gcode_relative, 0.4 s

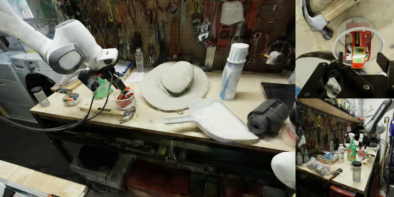R 509 -314 91, 33 -23 -92, 56 83 -1, 70. Camera -21 -633 450, 77 27 -57, 28 -96 -8

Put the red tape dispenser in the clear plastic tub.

G91 G1 X-16.2 Y-9.1 Z66.2 A7.7 B10.5 C0.5 S69.9
